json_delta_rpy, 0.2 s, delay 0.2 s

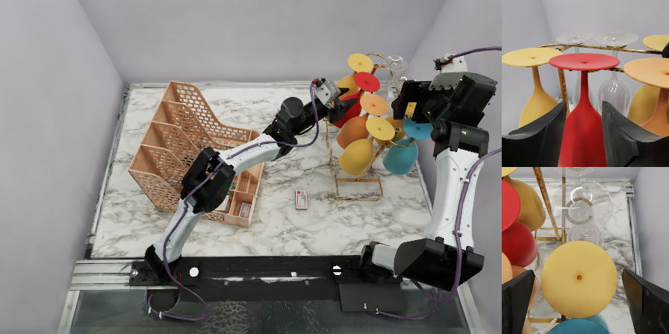R 364 -387 353, 92 -1 -39, 0 -100 3, 87. L 424 -237 316, 42 -85 32, -88 -46 -7, 36. Camera -167 46 973, 48 0 -88, -1 -100 0

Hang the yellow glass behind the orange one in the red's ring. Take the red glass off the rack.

{"right": {"grip": 1.00}, "left": {"position": {"x": 0.7, "y": 0.6, "z": 0.7}}}
